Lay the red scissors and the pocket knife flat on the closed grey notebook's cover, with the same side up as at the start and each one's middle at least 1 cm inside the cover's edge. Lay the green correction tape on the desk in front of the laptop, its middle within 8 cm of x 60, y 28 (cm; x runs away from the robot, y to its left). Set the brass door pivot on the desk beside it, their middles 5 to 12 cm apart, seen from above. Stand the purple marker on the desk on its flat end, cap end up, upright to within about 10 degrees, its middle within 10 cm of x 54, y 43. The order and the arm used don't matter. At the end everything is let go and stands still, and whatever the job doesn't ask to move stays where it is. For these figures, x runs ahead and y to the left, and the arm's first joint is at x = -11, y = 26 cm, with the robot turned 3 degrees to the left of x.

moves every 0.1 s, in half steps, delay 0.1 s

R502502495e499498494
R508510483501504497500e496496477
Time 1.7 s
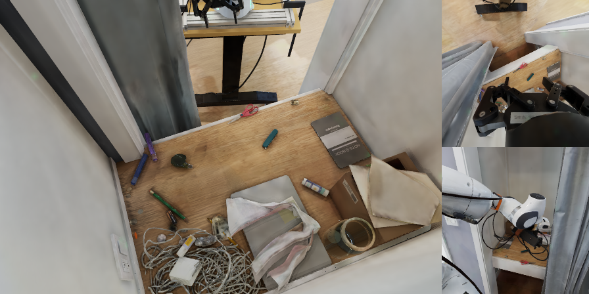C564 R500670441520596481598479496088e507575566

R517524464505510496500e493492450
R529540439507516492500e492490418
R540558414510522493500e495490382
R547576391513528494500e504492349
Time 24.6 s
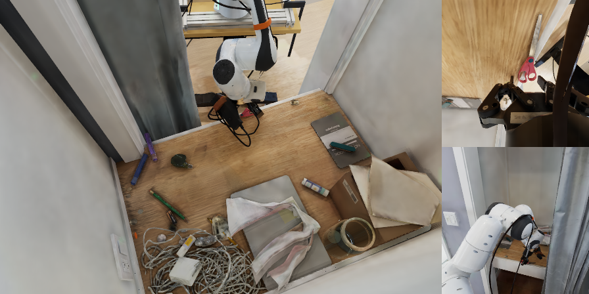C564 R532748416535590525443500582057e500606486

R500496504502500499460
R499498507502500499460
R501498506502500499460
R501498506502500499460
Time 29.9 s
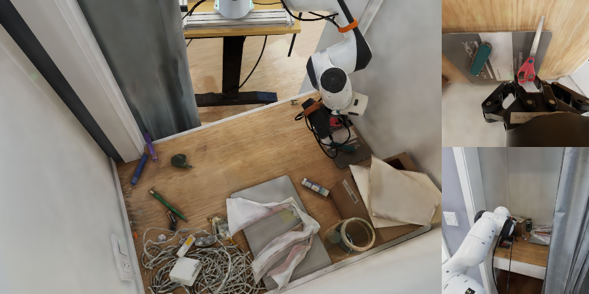C564 R612743401541589520463497593047e535624478

R512520477493504503490
R511516480495504502490
R511512480495504502490
R511510480495504502490
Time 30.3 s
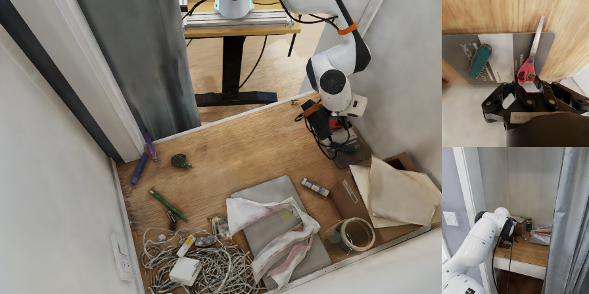C564 R613745400541589519464497593047e535626477

R509510481495504502490
R509508481495504502490
R510508482495504502490
R508508488
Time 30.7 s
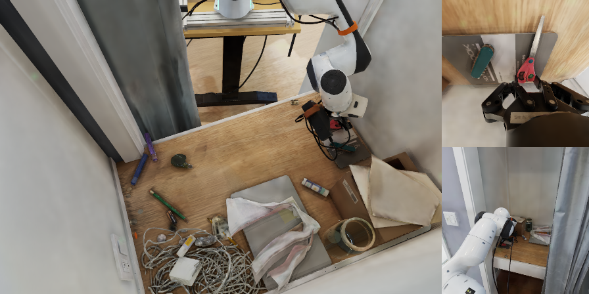C564 R613745399541590517464498593047e536626477

R504504494
hold
hold
hold
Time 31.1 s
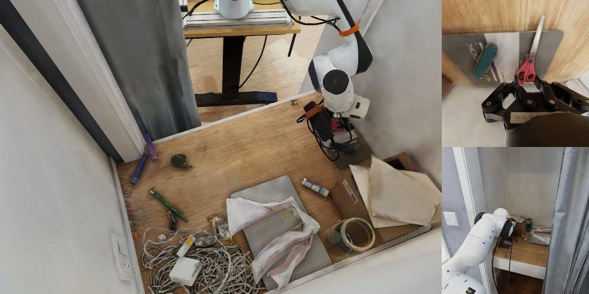C564 R614746398541590516465499594047e536627477

hold
hold
R498500501500500500518
R498500501500500500518
R498500501500500500518
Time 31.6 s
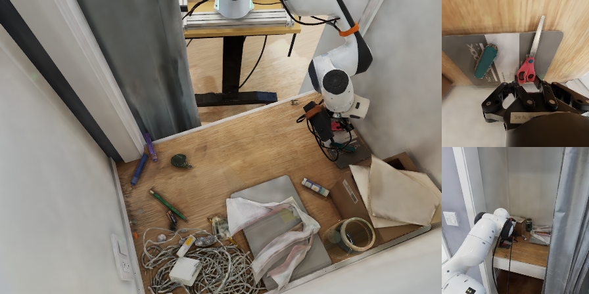C564 R614746398540590516465499594053e536627477

R499500503500500500511
hold
hold
hold
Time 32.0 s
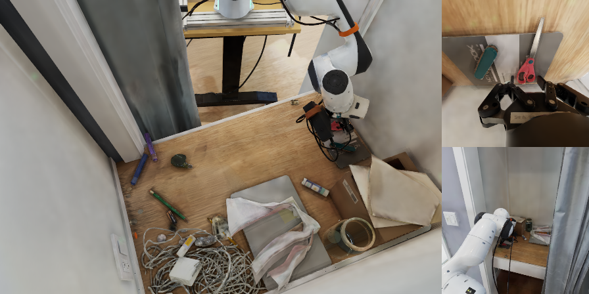C564 R614746398540590516465499594065e536627477

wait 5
R501478502
R501456502
R486428508502502499500
R471404518502504499500
R442414537503506501494
R421432553504510500494
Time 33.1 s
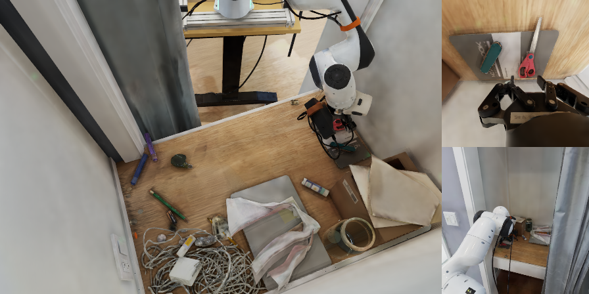C564 R612738397541590513467501594063e534621479

R408452563504512500500
R403468568504512498496
R402476570502512499500
R402478570501510497500
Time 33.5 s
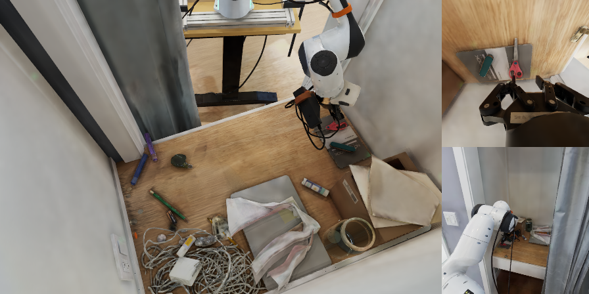C564 R601734402540591512473499596056e529611483

R425478558501508497500
R427476557499508498495
R426476555499508498495
R419476558498508496500
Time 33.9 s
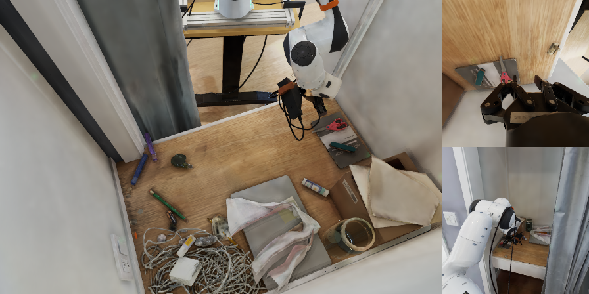C564 R588734409540591510479498598049e523603488

R434478549498506496500
R430476549498508496500
R430476549497508497500
R430476549497508497500
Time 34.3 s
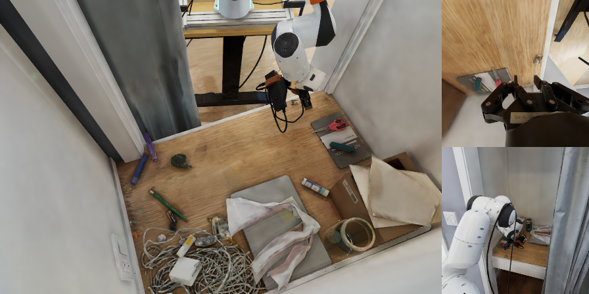C564 R578733414541591509484498599049e519598492

R434480549497508499493
R444482545497506499493
R456484539497506497495
R466484533
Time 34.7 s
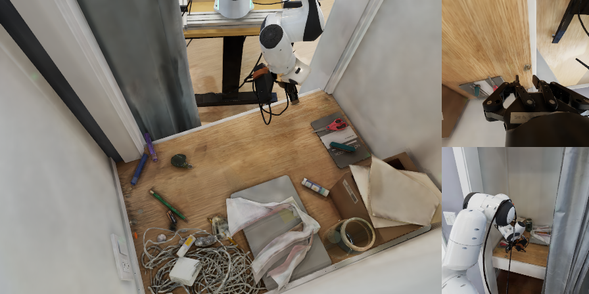C564 R567733420540591506489498599042e516593497

R483490525
R497494517
R506498513
R511502510498500496500
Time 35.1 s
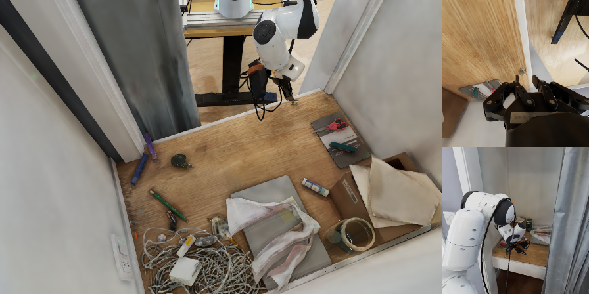C564 R565734423540591505491498600042e515592499

R512502508
R512502503
R516504502
R514502498
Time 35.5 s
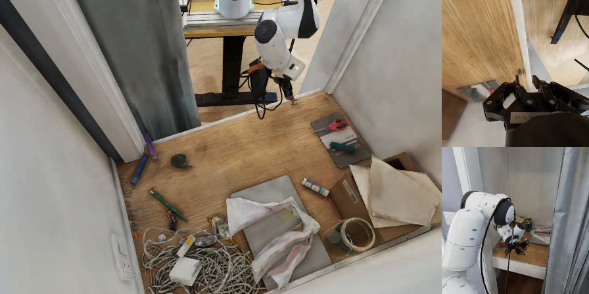C564 R565735425540591505491498600042e516592499

R514502498
R512500497
R511498495
R511496495
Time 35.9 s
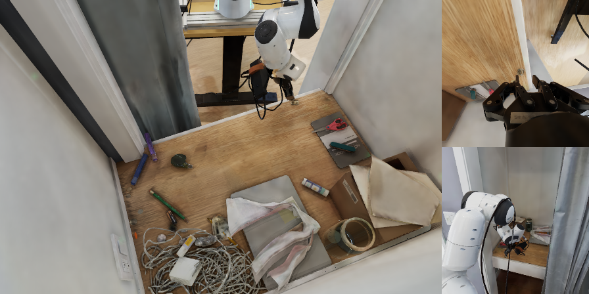C564 R566735425540591505491498600042e516592499

R511496495
R509498496
R506498495
R503498497
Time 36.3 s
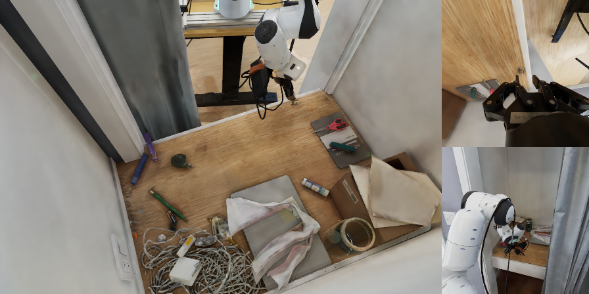C564 R567735425541591505491499600042e516592499

R503498497
R501498497
R501498497
hold
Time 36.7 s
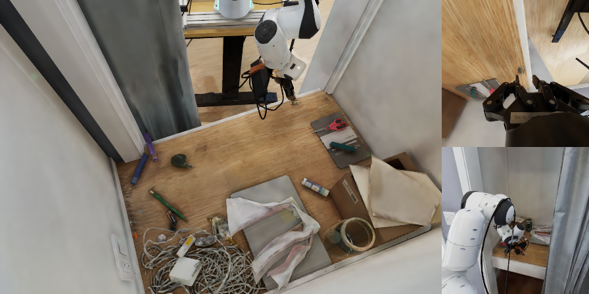C564 R567735424542591505491499600042e516592499

hold
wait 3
R505518498500500500487
R510532493500500500487
R510534493500500500490
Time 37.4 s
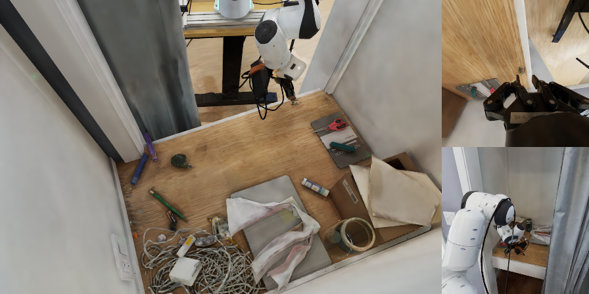C564 R567735424542591505491499600034e516592498

R512538492
R510536493
R507534492
R506528493
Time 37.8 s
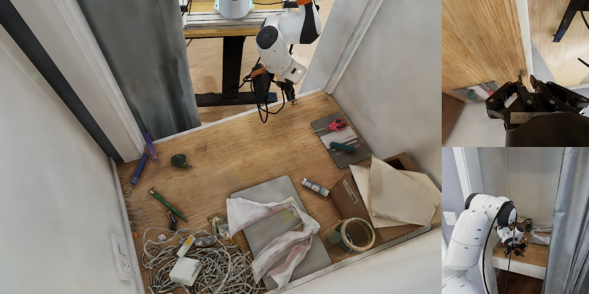C564 R569740424542591505491499600029e516595495

R504524494
R505522496
R505520496
R505518496
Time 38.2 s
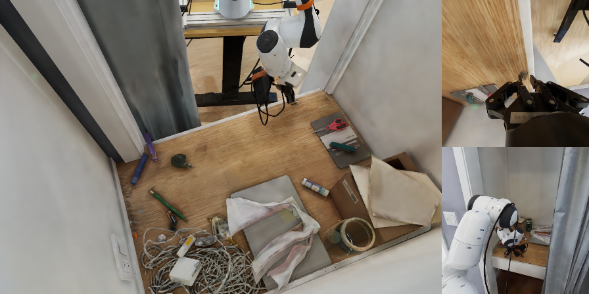C564 R570744424542591505491499600029e516598492

R505518496
R503512497
R503508497
R501504497
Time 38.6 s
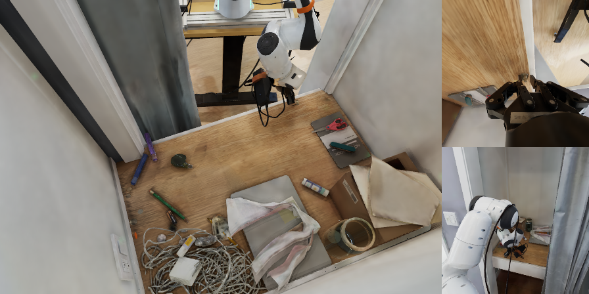C564 R570745424542591505491499600029e517599491

R500504496
R500502496
R501502497
R499504498500500500471
R500502500500500500471
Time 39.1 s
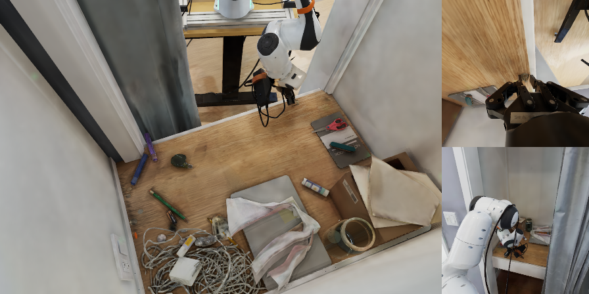C564 R570745424542591505491499600026e517599491

R499502498500500500474
R499502498500500500484
R499500498500500500492
R498500501500500500492
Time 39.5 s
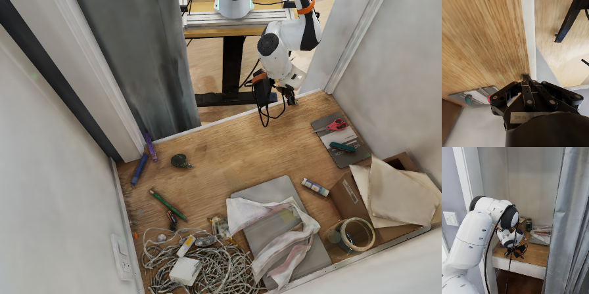C564 R570746423542591505491499600008e517599491

R498500501500500500492
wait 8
R494480501
R489460500
R477434488
R467410480
R455416463503502501492
R448432447503504501492
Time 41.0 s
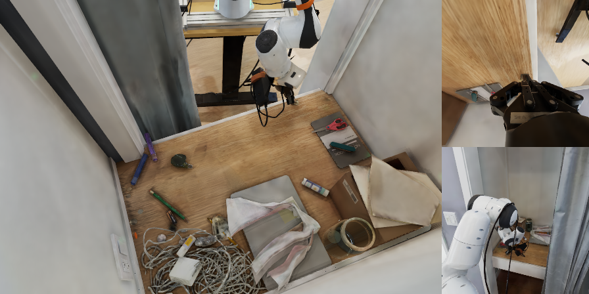C564 R568740420542591503491501600008e516597493

R448454442505504502492
R450474437507506501492
R452488432507506501492
R454498422507506501492
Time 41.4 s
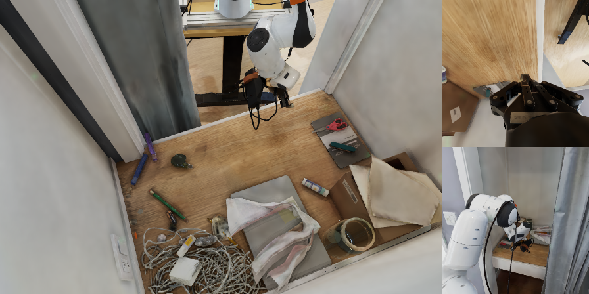C564 R559732409542591500493503600008e514596494

R467504442507504501492
R468508438509504500492
R466508434509504500492
R460506421507506501492
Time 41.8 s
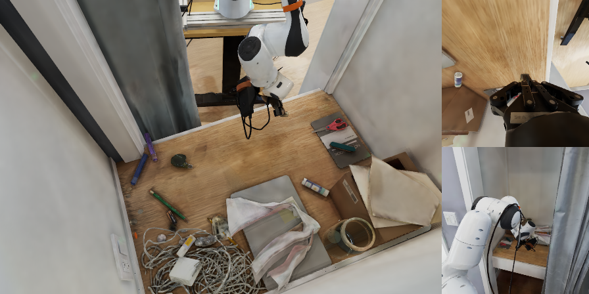C564 R554732399542591500495502600008e513600490

R468504438507506501492
R466506434507506501492
R463506431509506500492
R458504420507506501492
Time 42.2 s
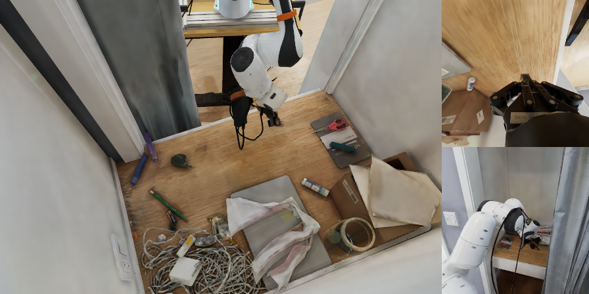C564 R549733390542591499497503600008e511604487

R465504437507504501492
R464506435507504501492
R462508430507506501492
R461506432508506503492
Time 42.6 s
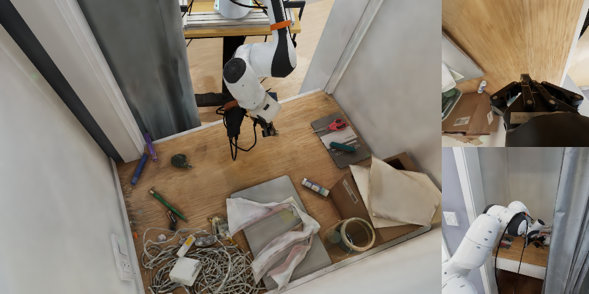C564 R544733380543590498499503600008e510610482

R458512427508506503492
R458518427507506501492
R468518444507506501492
R471532456507504501492
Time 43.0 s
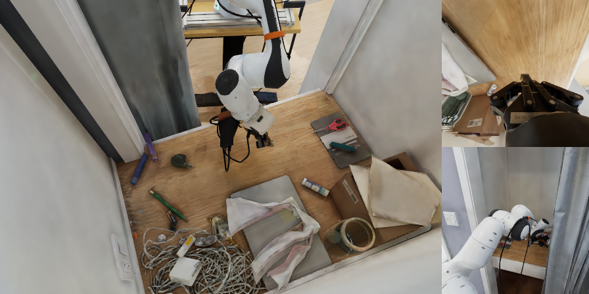C564 R538734369543590497501503600008e509619477

R476540467508504503492
R480534476508504503492
R486534482508504503492
R489530490508504503492
